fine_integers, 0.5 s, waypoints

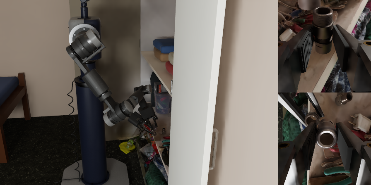R 424 -98 113, 40 29 -87, 91 3 42, 25. L 420 -66 53, 69 -63 -36, -72 -51 -48, 25. Camera 80 -1768 977, 13 93 -34, 99 -14 0
42442,-9845,11310,19768,21808,7596,2512,42020,-6626,5290,20057,-14982,17035,2500

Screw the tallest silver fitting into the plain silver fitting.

42281,-9912,10989,28776,12756,8076,680,42081,-6876,5558,19917,-14816,17283,709
